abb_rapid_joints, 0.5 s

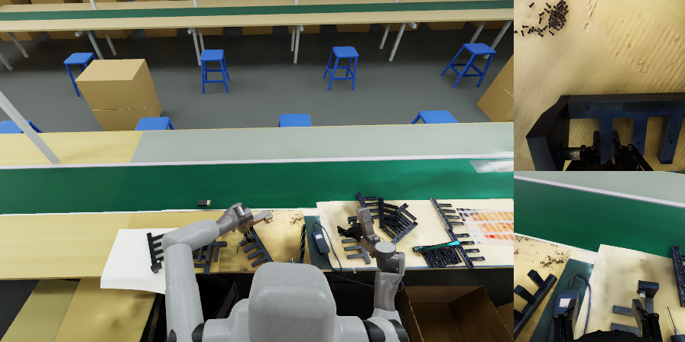R joints -7 22 22 -116 -4 52 43, 470 -341 187, 79 21 -58, 27 -96 1, 70. L joints -82 18 118 -64 -69 51 -23, 496 112 14, 5 -8 -100, -88 -48 -1, 14. Camera -96 54 1217, 66 0 -75, -1 -100 -2
T_ROB_R: MoveAbsJ [-7.2,21.7,22.1,-116.2,-3.8,52.0,42.8], vmax, fine, tool0;
T_ROB_R: g_MoveTo 70.2;
T_ROB_L: MoveAbsJ [-82.0,17.7,118.0,-63.6,-69.3,51.1,-22.9], vmax, fine, tool0;
T_ROB_L: g_MoveTo 14.1;

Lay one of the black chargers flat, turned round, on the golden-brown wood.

T_ROB_L: MoveAbsJ [-87.8,20.0,118.0,-69.1,-72.0,54.4,-23.2], vmax, fine, tool0;
T_ROB_L: g_MoveTo 0.0;
